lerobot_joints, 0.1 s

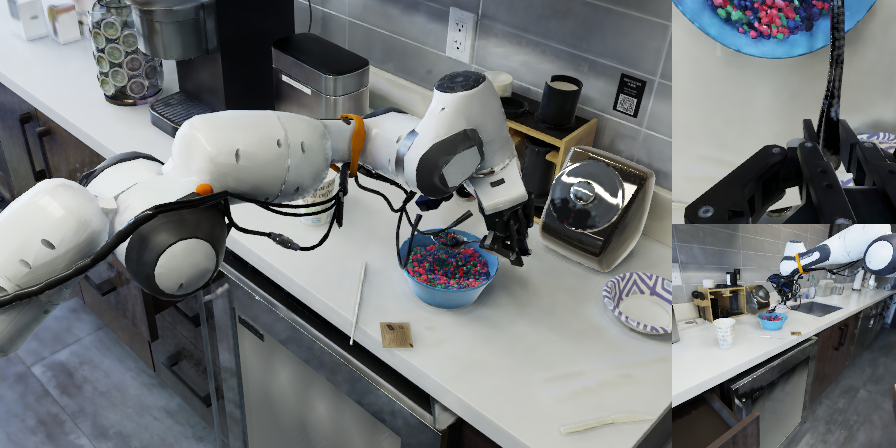R joints -26 52 -3 -55 -8 129 75, 758 -430 129, 25 -29 -92, 95 -11 29, 20. Camera -214 -676 884, 69 42 -59, 52 -85 0
{"j1.pos": -26.3, "j2.pos": 51.9, "j3.pos": -2.6, "j4.pos": -54.9, "j5.pos": -7.9, "j6.pos": 128.6, "j7.pos": 74.6, "grip.pos": 23}

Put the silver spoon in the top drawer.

{"j1.pos": -26.5, "j2.pos": 49.9, "j3.pos": -2.4, "j4.pos": -57.3, "j5.pos": -7.8, "j6.pos": 128.2, "j7.pos": 73.7, "grip.pos": 0}
